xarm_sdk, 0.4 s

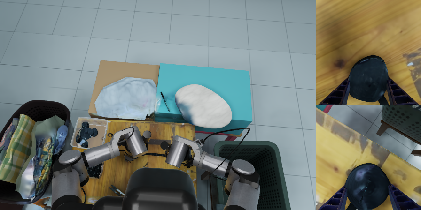R 342 -152 18, 19 -27 -94, -83 -56 0, 54. L 347 121 17, 7 16 -98, 91 -41 0, 50. Camera 45 -21 1286, 42 2 -91, 6 -100 0
right.set_servo_cartesian([342.0, -152.1, 18.1, -179.8, -19.2, -55.9])
right.set_gripper_position(445)
left.set_servo_cartesian([347.1, 121.4, 17.3, 179.8, -9.9, 66.1])
left.set_gripper_position(410)

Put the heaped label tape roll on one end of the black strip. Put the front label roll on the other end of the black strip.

right.set_servo_cartesian([341.9, -152.5, 16.4, -179.8, -19.3, -55.9])
right.set_gripper_position(328)
left.set_servo_cartesian([346.9, 121.0, 15.6, 179.8, -9.9, 66.0])
left.set_gripper_position(325)
